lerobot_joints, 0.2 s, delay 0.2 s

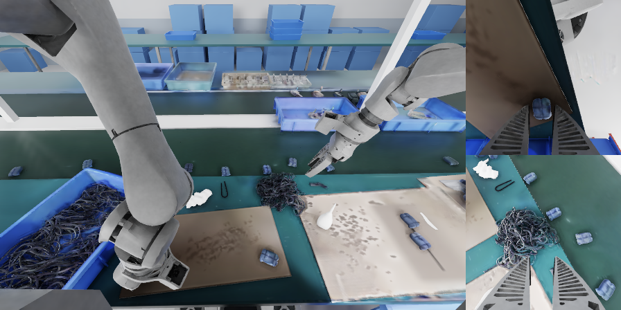R joints 52 -68 -140 -108 59 -39 36, 359 -262 112, 15 31 -94, 90 -44 0, 44. L joints -43 8 148 -149 -112 53 41, 60 264 28, 13 35 -93, -94 35 0, 45. Base. Camera -108 23 596, 75 -1 -67, -1 -100 0
{"right_j1.pos": 52.3, "right_j2.pos": -68.0, "right_j3.pos": -140.1, "right_j4.pos": -108.3, "right_j5.pos": 58.8, "right_j6.pos": -38.9, "right_j7.pos": 36.1, "right_grip.pos": 37, "left_j1.pos": -43.2, "left_j2.pos": 8.4, "left_j3.pos": 147.7, "left_j4.pos": -148.8, "left_j5.pos": -112.3, "left_j6.pos": 53.0, "left_j7.pos": 40.8, "left_grip.pos": 37, "forward.pos": 0.0, "left.pos": 0.0, "turn_left.pos": 0.0}

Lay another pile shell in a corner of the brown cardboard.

{"right_j1.pos": 52.3, "right_j2.pos": -68.0, "right_j3.pos": -140.1, "right_j4.pos": -108.3, "right_j5.pos": 58.8, "right_j6.pos": -38.9, "right_j7.pos": 36.1, "right_grip.pos": 38, "left_j1.pos": -45.3, "left_j2.pos": 8.4, "left_j3.pos": 145.0, "left_j4.pos": -150.1, "left_j5.pos": -115.1, "left_j6.pos": 53.3, "left_j7.pos": 40.4, "left_grip.pos": 38, "forward.pos": 0.0, "left.pos": 0.0, "turn_left.pos": 0.0}
